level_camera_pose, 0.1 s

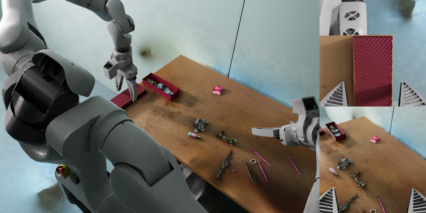R 365 751 637, -16 70 69, 97 0 23, 119. L -143 942 996, 0 100 0, -74 0 67, 88. Camera 983, 0 72 70, 100 0 0
R591688409484570569597500523119 L464736499500600500426500567088

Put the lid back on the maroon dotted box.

R591688409484570569597500523120 L465739499500600500426500567090
